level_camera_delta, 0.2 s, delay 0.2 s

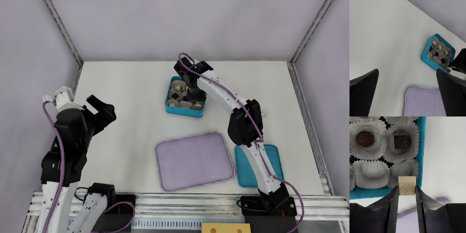R 77 874 583, 19 92 35, 97 -13 -18, 24. L -265 653 396, -8 37 92, 85 -46 26, 86. Camera 965, -3 86 50, 100 3 0

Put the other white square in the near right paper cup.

R495510504498499502490 L500500500
